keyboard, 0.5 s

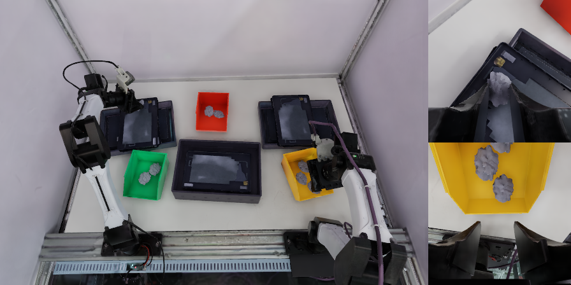R 330 854 340, -7 95 30, 98 1 20, 51. L -346 866 722, 66 51 55, 68 -8 -73, 29. Camera 953, -3 85 52, 100 3 0

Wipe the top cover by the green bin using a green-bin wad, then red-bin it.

R> a1 f3 k1 L> d6 f1 s52 i1 x17
